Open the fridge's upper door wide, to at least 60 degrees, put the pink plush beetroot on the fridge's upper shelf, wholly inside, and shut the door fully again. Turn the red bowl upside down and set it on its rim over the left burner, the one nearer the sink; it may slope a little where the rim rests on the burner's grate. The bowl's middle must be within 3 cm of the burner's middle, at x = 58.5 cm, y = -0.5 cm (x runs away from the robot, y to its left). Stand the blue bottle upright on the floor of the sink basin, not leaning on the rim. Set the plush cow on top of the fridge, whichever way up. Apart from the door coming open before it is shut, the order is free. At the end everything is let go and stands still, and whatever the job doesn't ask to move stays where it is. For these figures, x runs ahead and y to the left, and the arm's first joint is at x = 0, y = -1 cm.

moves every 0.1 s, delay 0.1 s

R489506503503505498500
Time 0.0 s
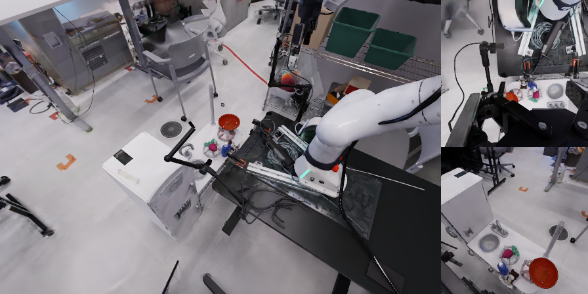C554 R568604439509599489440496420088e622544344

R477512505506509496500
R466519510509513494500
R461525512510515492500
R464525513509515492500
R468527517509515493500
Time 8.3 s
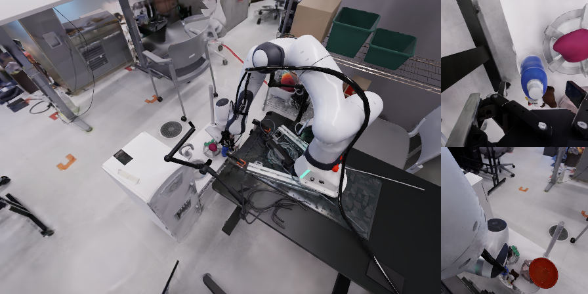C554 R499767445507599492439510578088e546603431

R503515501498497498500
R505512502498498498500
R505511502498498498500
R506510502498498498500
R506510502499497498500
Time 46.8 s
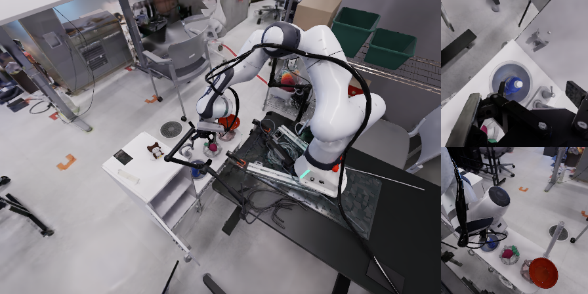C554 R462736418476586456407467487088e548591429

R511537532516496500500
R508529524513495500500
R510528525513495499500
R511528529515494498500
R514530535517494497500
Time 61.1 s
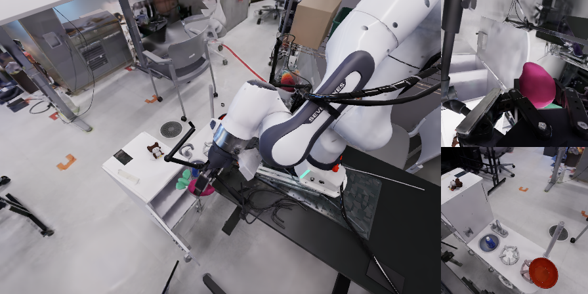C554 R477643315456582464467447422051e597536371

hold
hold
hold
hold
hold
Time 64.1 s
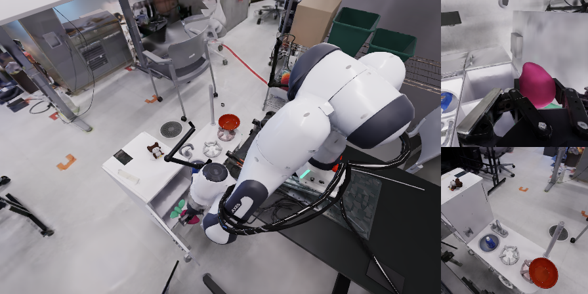C554 R461707312469595492440475424051e549562326

R483537516504496492490
R484529515502497493490
R478528519501501495490
R474528521499505498490
R479523517499504498490
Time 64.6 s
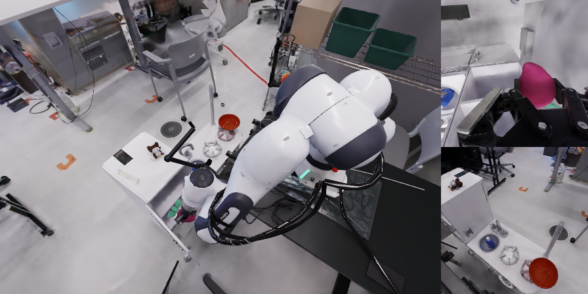C554 R455717317474597497440481422051e543572321

R477526518499507501490
R475528517500509504490
R473530520502511507490
R472532524503511509490
R474531528505511511490
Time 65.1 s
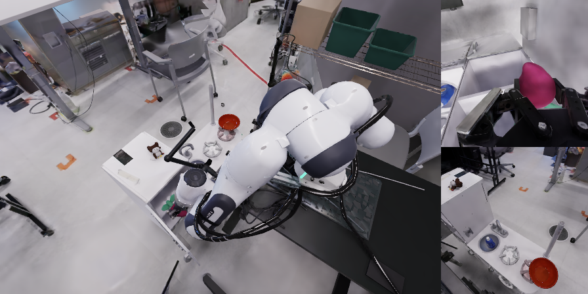C554 R446725325469595502434480428051e536581322

R475530532507511511490
R475528535508512512490
R474526537508512512490
R480519526506509509490
R478519526506508508490
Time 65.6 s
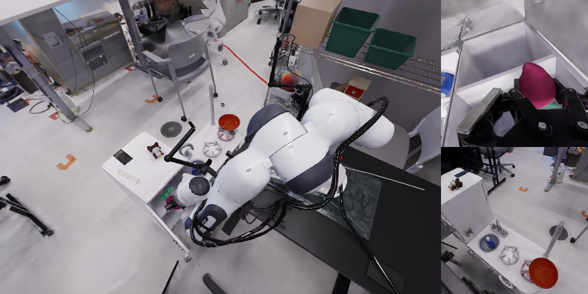C554 R437733337456588516427476436050e531596319

R477518525505508508490
R479516523504507507490
R481518523503506506490
R484518522502505505490
R485517520501505504490
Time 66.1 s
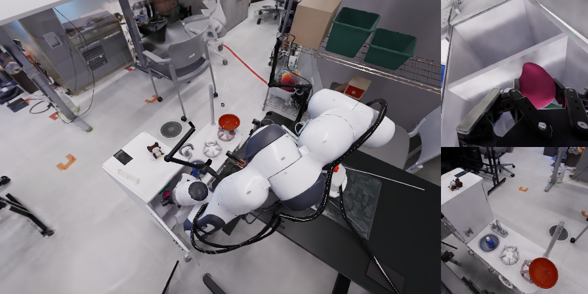C554 R429738345450583525425472441050e531608315

R487515518501504503490
R490512515500503502490
R493511512
R496511511
R496510512499502500490
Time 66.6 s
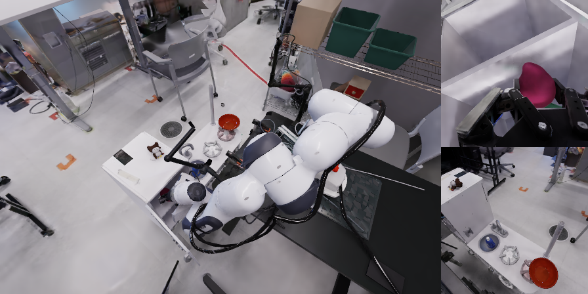C554 R425741349447580528424470442050e530616315

R496510514e495511507
R496511515499503500490
R497510512
R498510508
R501510506500499497490
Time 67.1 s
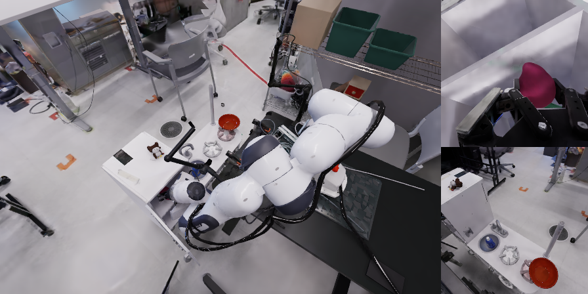C554 R423742352446579529423467445050e530619315

R502509505500499497490e496499506
R503508504500499497490e496498506
R504507505500499497490
R506506508500500497490
R506504506
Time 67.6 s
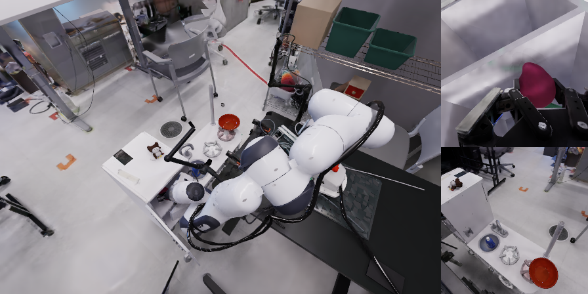C554 R422743353446579529424468444050e529620316

R504503502
R503501498
R503499496
R502498497
R502497498
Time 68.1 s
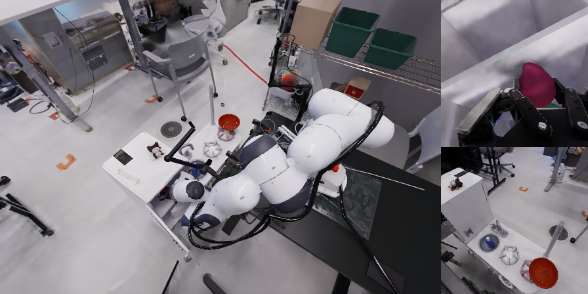C554 R423745354447580529423470444050e528620317

R501496499
R500496500
R500498500
hold
hold
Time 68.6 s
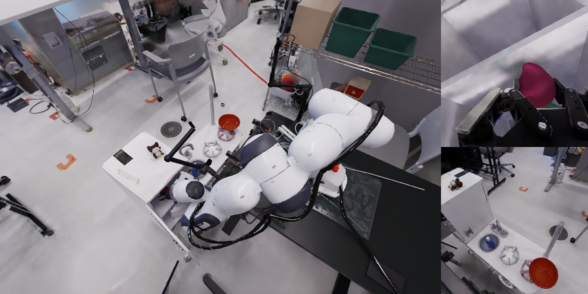C554 R423744353447580529423469444050e529619317

hold
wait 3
R499500500500500500522
R499500500500500500522
R499500501500500500522
R499500501500500500515
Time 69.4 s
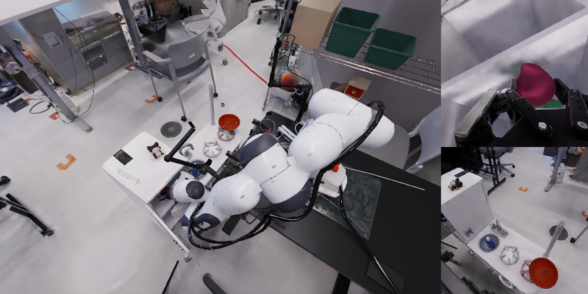C554 R424744353448580529423469444062e529619317

R499500501500500500506
hold
hold
hold
hold
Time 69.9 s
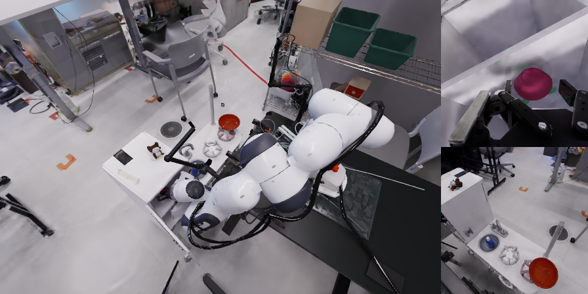C554 R424744354448580529423470445072e529619317

hold
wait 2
R507492490501498499508
R514484481502497498508
R522475474502494496506
R530468472502492494500
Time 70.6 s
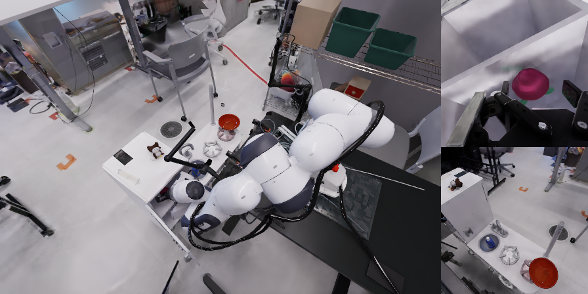C554 R424743351448580528423470443080e529617316

R532468477500491490500
R532471484498490487500
R533481481495491485500
R534491476493491484500
R536497470492491483500
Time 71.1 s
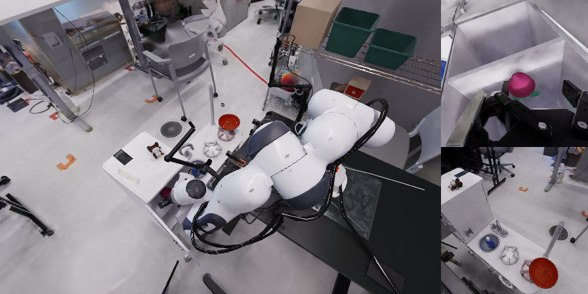C554 R432735342454586521427478435080e532603314

R538501467491492482500
R540498468492492482500
R542494469492493482500
R544486472494493483500
R545480473495493484500
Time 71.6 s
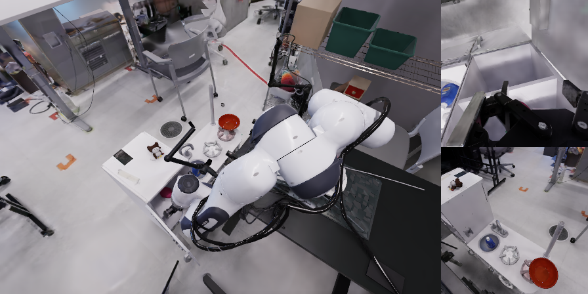C554 R443735329474596507430486430080e534592317

R537480482497495488500
R539475482497495490460
R543472482497494490460
R546466479496493490460e524455509
R547460477496493491460e528452512
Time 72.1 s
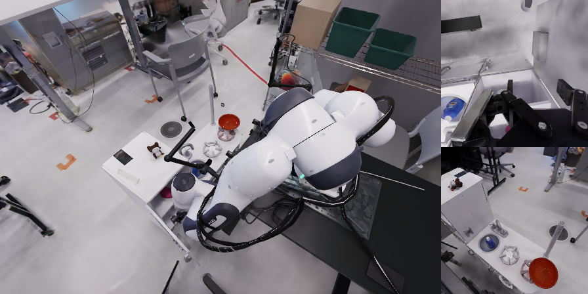C554 R455728319489599499435492424063e540581317

R546453477496493492460
R545449477496494492460
R541445479497494492461
R536442481498493492471
R526440482500491492480
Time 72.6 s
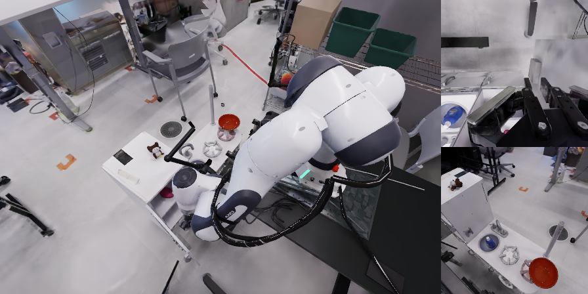C554 R468712309501600492445494417016e549566322

R517439481502490492489
R503443476504488493500
R490448469506487494500
R475456463509485495500
R465464460511484497500
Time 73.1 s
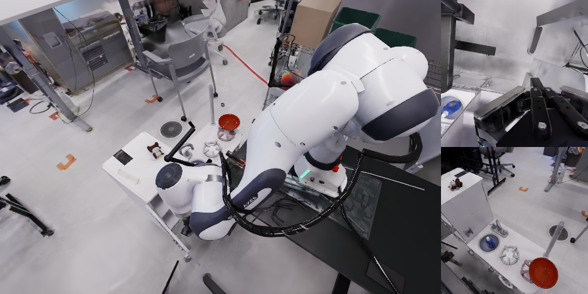C554 R472689300513599495462500408000e557556327

R459476461512484499500e480531475
R456489464513485500500e475540470
R463502472512489501500
R459512477513489501500
R454517479514487502500
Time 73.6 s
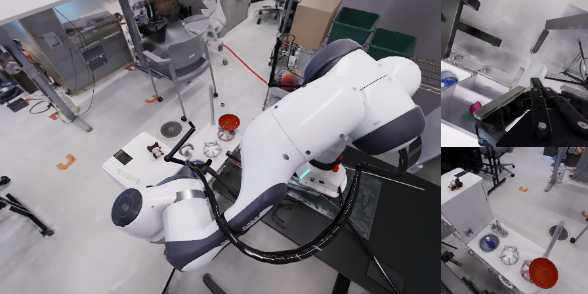C554 R462677288515599508483510402000e553562323

R448524483515485502500
R446530487515485502500
R456529490513488502500
R462532495513489502500
R469531498513490502500
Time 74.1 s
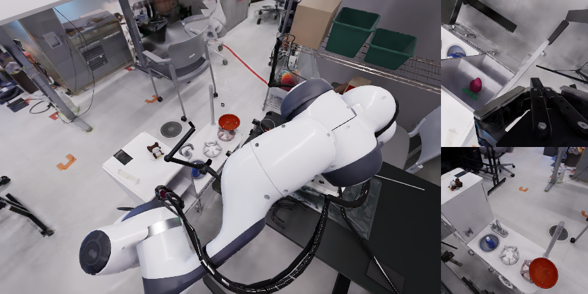C554 R448681285511596525498525403000e544577315

R473528499512491502500
R477525498510492502500
R483521500509494502500
R488518502508495502500
R492516503507496502500
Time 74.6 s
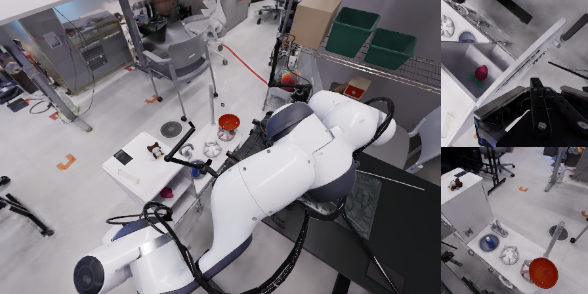C554 R441688288508593536506536407000e539589313

R494514502507496501500
R496513502507496501500
R496513502506496501500
R496514502506497501500
R497512500505497501500
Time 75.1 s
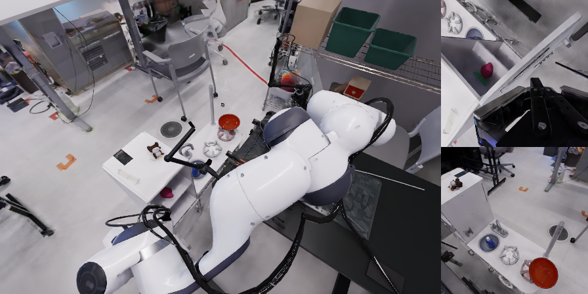C554 R440690291507591542509541409000e538592312

R497511497504498502500
R497509495504498502500
R497508494503498502500
R497508494503498502500
R498509494503498502500
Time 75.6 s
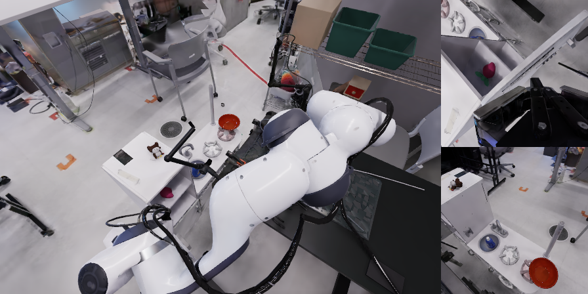C554 R440691292507590543509543410000e538593312

R498508495503498502500
R499506496
R499503497
R498500499
R498499500
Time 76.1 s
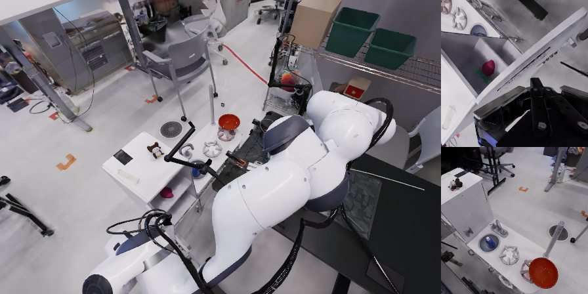C554 R439693290504589546511546412000e539596310

R499498501
hold
hold
hold
hold
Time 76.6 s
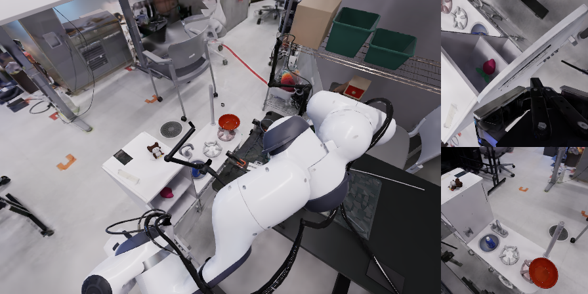C554 R439693291504588547510546412000e538596310

R509500513503502498500
R517500526507502496500
R518500526507502496500
R522499529511501496500
R526496530515501497500
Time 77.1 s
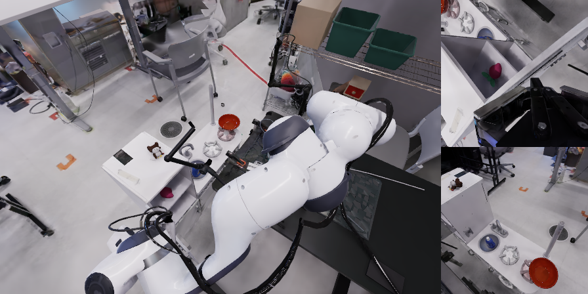C554 R441694296507586551510550414000e539596310

R529494533519500499500
R529494535521499500500
R527495537522498502500
R524495539521498504500
R521496542521497506500
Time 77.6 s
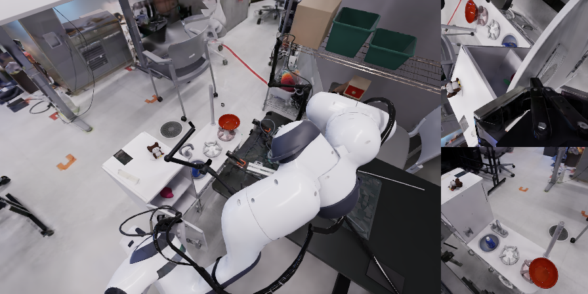C554 R448693306506572569510568427000e544595306

R519496544520496508500
R516498547518495510500
R514498549517494511500e528488486
R511499552514494512500e526486489
R508499555512494513500
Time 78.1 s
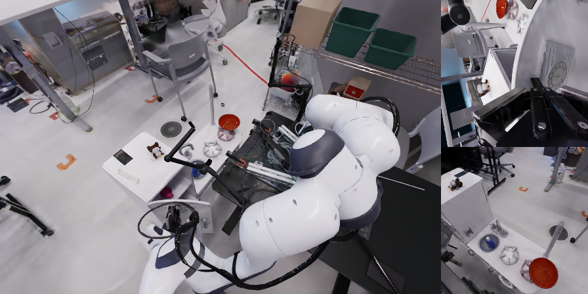C554 R452692321494553584504585447000e552595300

R508499545507495510500
R504499546505495509500
R500499544503494509500
R498498541502494508500
R496499538501495506500
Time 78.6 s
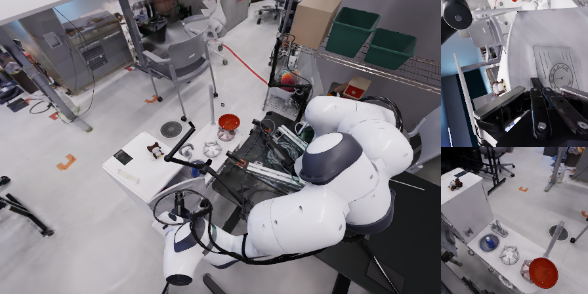C554 R450693338480542589494590456000e557594297

R495499532500496505500
R494498526499497504500
R494498521499497504500
R495498518500497503500
R497498512500497502500
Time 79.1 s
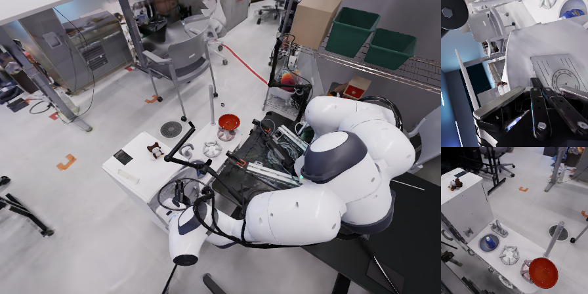C554 R448694347476541588491589456000e558593297

R497499510
R497499509500498502500
R496498510
R495498511500498502500
R494499512500498502500
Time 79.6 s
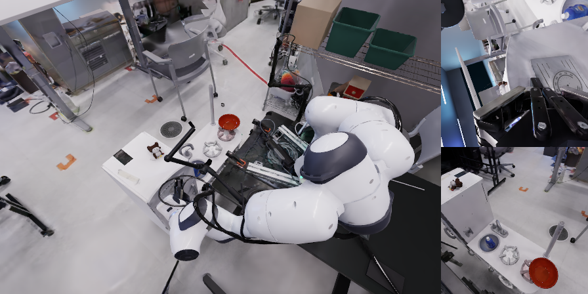C554 R446694349474540588490589456000e557594297

R496499510
R497499509e499496502
R497498508e499495502
R498498507
R498498507
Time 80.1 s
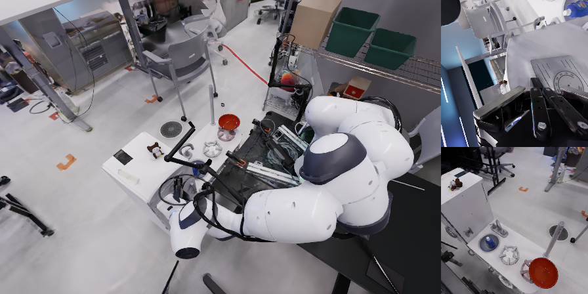C554 R445694350472539588489589457000e557594297

R498499507
R498499506
R499499506
R500499505
R500498505
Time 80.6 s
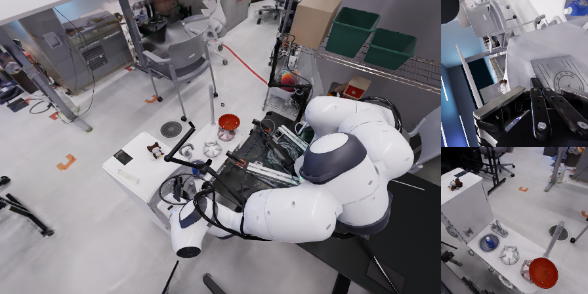C554 R445694351471539587489589457000e557594297

R500498505
R500498505
R500498505
R500498505
R500498505
R500498505
R500498505
R500498505
R501502499494500497500
R503506493488500495500
R505511484481500492500
R508514476476500489500
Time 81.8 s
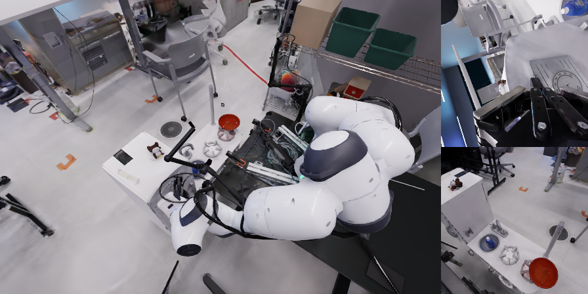C554 R445695350471543586490588453000e557592299

R513514468472501486500
R518511462471501485500
R524506457471501484500
R528502454471501484500
R532495452471500483500
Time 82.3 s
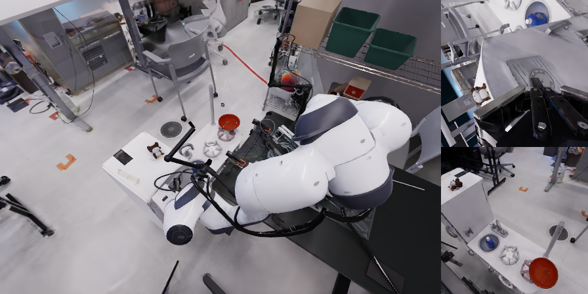C554 R446699343478569569500571430000e552579308

R535490451471500483500
R538481450471499483500
R542474450471499483500
R548463451472498483500
R553454452473497483500
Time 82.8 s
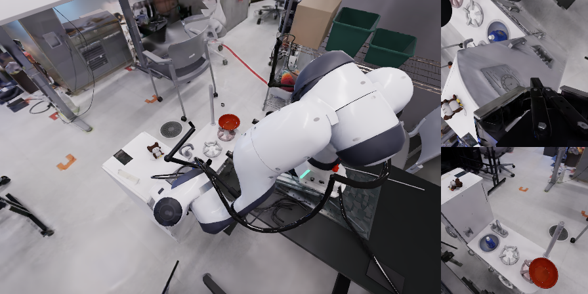C554 R453695328491590543508544410000e551564322

R558446456474496483500
R548459468481496487500
R550456472481496488500
R552455479480496489500
R557450482478496488500
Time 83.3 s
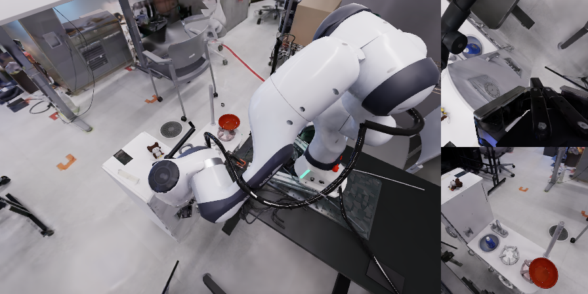C554 R465678318502598519514519403000e559549339

R560444492476497490500
R563440501475498491500
R565440510476499494500
R566441515477499496500
R566445519480500498500
